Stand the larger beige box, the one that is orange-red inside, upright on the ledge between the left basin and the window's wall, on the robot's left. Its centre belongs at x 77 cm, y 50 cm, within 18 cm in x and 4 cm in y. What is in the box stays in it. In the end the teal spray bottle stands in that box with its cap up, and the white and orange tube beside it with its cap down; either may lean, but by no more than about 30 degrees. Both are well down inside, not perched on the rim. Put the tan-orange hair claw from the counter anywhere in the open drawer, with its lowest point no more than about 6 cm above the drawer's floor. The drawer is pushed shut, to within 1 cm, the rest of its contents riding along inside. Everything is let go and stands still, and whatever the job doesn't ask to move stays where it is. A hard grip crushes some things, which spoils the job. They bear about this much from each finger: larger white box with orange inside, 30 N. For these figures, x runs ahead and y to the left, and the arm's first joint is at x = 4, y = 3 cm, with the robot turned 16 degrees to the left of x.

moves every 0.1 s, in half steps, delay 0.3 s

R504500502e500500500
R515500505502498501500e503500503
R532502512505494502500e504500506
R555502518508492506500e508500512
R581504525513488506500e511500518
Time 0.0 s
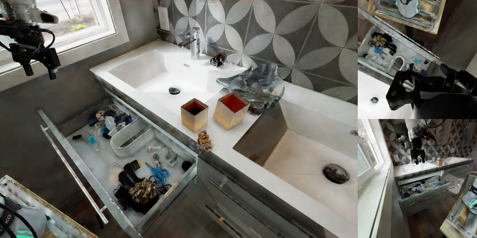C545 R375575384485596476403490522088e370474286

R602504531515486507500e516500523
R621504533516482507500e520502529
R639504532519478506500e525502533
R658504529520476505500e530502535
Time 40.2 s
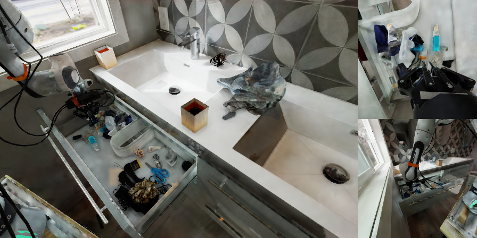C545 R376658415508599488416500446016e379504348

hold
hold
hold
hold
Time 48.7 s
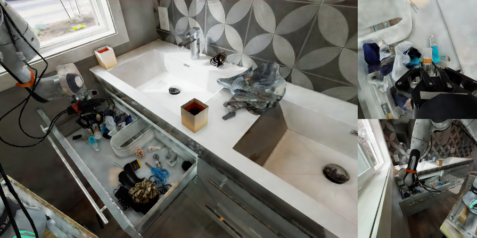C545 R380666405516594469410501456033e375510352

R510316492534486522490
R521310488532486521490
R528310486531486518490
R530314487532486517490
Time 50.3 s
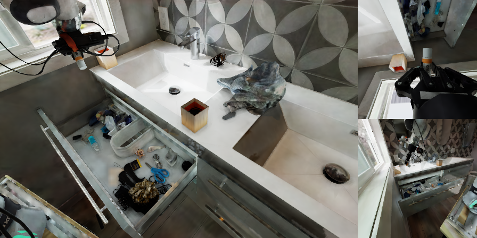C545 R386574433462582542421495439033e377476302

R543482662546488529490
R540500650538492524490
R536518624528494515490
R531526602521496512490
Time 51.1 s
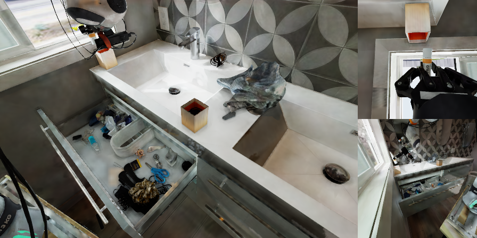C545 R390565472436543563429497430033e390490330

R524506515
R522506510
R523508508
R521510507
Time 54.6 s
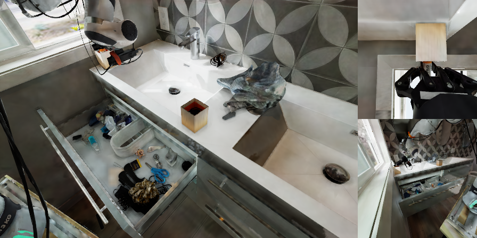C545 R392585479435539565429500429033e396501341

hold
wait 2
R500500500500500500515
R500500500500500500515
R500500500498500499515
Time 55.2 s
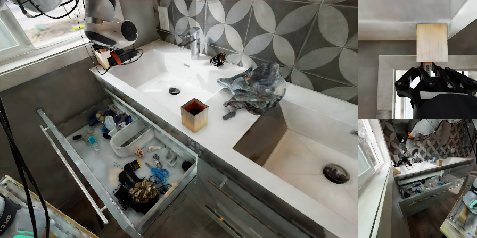C545 R392585479435539566429500430033e396501341

R500500500498500499509
hold
hold
hold
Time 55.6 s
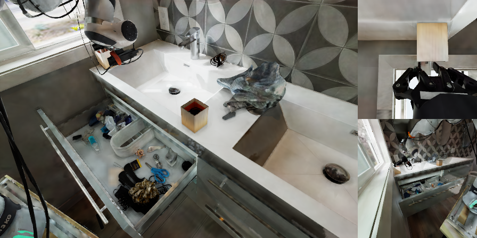C545 R393585479435539566429500430047e396501341

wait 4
R504496491
R512488483
R527476468
R541464453
R556452429
R562444407
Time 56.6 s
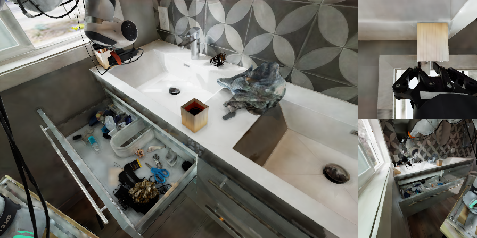C545 R393585479436539566428500430048e397501340

R545456391491496496500
R526470384483496488500
R493490374472494479500
R470504366463494470500
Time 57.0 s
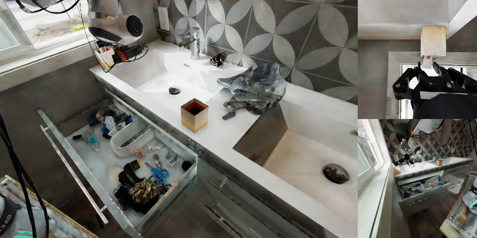C545 R403580474438540567427501432048e398498336

R460518346452496456500
R455526328445500447500
R453530308438500439500
R454534295435502436500
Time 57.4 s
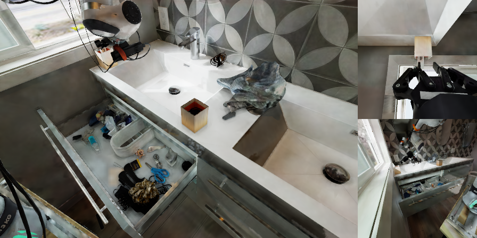C545 R405579461441555559429500429047e394490328

R455554293438502439500
R457574299442504443500
R462602321451506454487
R465622344460508462487
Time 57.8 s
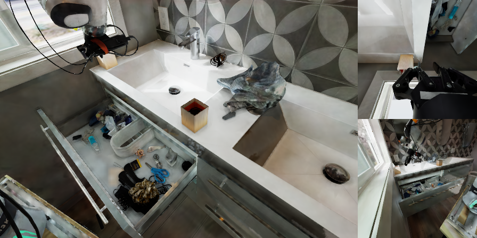C545 R398585438463586535431499428047e384481316

R468640372468508474489
R468652391475508482500
R471662413481508489500
R471670428485510493500
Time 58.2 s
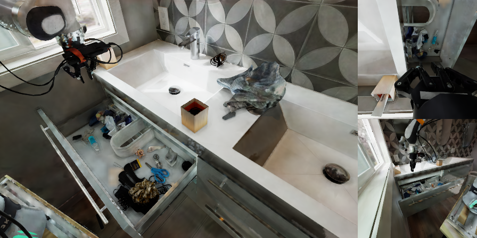C545 R391600416486598511430498429035e378478308

R475660443488510497500
R477648453489508500500
R484618462491506500500
R488592468491506500500
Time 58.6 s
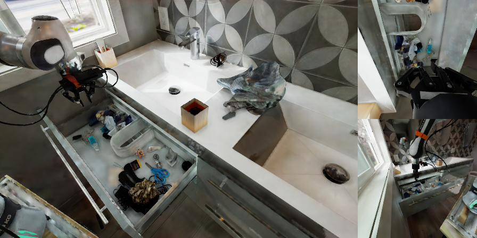C545 R385623404492600503427496432034e378480316

R494562475494506499500
R496542480496504500500
R498522486
R501512487
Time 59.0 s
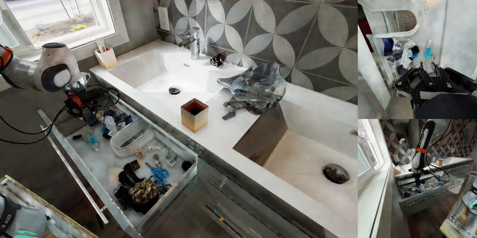C545 R382640400492600500425494434034e380486327

R503506488
R503504488
R503504488
R503504488
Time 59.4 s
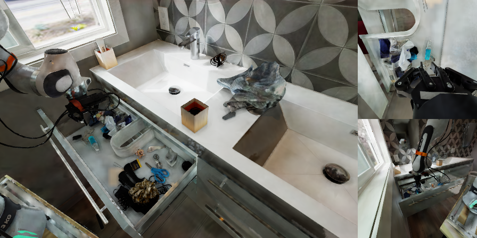C545 R381644399492600499425493435034e381488330

R503504488
R502502490
R502502490
R504500491
R503500493
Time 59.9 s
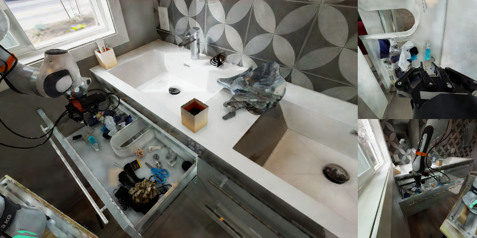C545 R381644399492600499424493435034e381488330

R503498493
R502498495
R504498495
R503496497
R503496497
R501496498
R501496498
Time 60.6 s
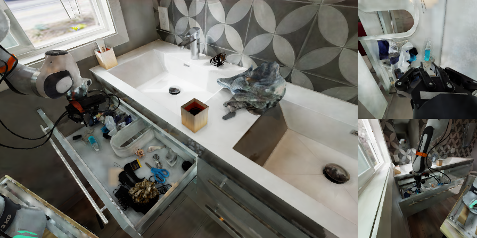C545 R382645398492600498424493436034e381489331

R500496500
R500496500
R500496500
hold
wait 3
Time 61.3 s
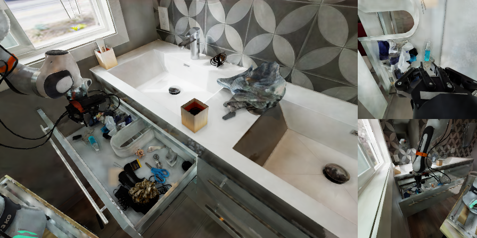C545 R382645398492600498424493435034e381488330

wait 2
R500510491
R501520483502502501500
R505544465507504503500
R507566450512506508500
R506590437515506511500
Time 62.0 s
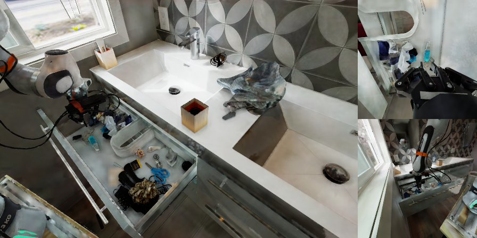C545 R382645397492600498424492436034e381488330

R506608433517506512500
R504612451514504508500
R499610473510504507500
R494592495507502503500
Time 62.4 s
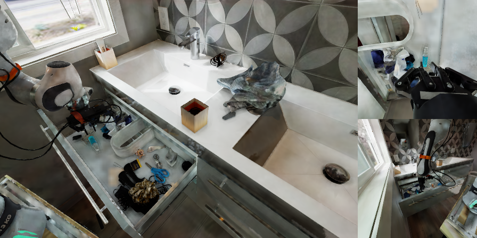C545 R383652389489599501423492437034e386491332

R490578508505502502500
R492560518505502502500
R495550522506502501500
R499538522506500501500
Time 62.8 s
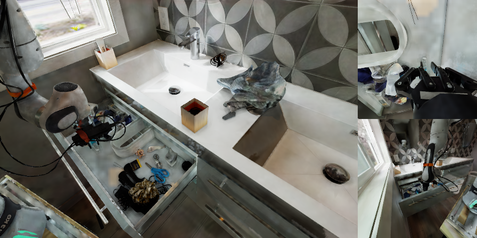C545 R384666380487599504422492438034e396500339

R500528520506500501500
R501522518
R503518519
R502516516
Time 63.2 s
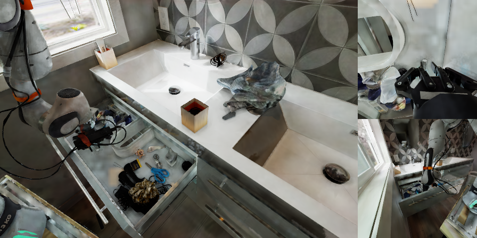C545 R383671381486599504422491438034e398505343

R502516516
R499514513
R499512508
R498506505
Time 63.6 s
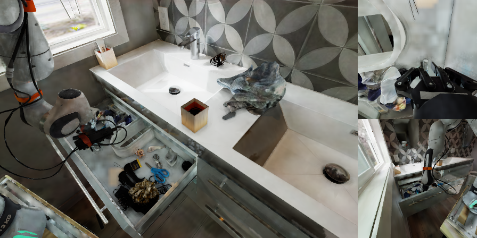C545 R384671382486599505422492438034e398506344

hold
hold
R500496500
R501496498
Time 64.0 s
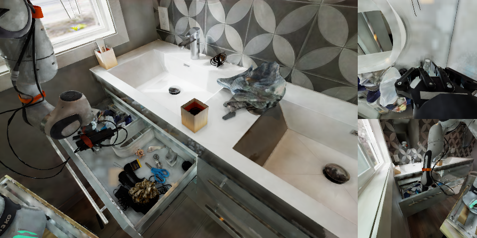C545 R383673383485599506422492438034e400508345

R501496498
R501496498
R501496498
R501496498
R501496498
R501496498
R501496498500500500467
R501496498500500500467
R501496498500500500470
R501496498500500500479
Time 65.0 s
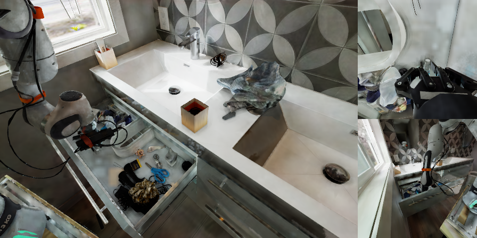C545 R383673383485599507422493438032e400508345

R501498498498500499480
R500498496498500499480
R500498496498500499480
R500498496
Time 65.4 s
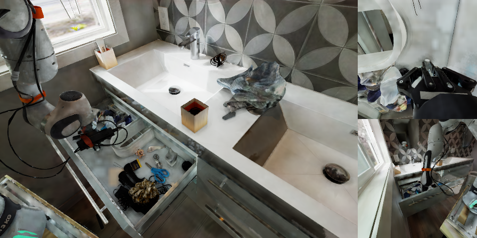C545 R384673383486599507422493438020e400508345

R500500496
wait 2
R498488499
R499476502
R502444505
R503416508
R507376514498504495490
R508344517497508492490
